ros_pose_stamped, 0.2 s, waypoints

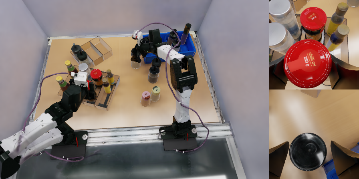R 486 -88 122, 38 78 -50, 90 -44 0, 86. L 242 182 158, 90 -21 -37, -23 -97 -1, 66. Camera -200 -49 955, 46 -2 -89, -6 -100 0
right_pose: {position: {x: 0.4855, y: -0.0876, z: 0.1219}, orientation: {x: -0.735, y: -0.461, z: -0.422, w: 0.264}}
right_gripper: {position: 0.0857}
left_pose: {position: {x: 0.2419, y: 0.1815, z: 0.1583}, orientation: {x: 0.823, y: -0.100, z: 0.556, w: 0.062}}
left_gripper: {position: 0.0660}

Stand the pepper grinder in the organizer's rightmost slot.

right_pose: {position: {x: 0.4849, y: -0.0848, z: 0.1110}, orientation: {x: -0.737, y: -0.462, z: -0.413, w: 0.268}}
right_gripper: {position: 0.0862}
left_pose: {position: {x: 0.2428, y: 0.1817, z: 0.1524}, orientation: {x: 0.820, y: -0.100, z: 0.561, w: 0.062}}
left_gripper: {position: 0.0492}
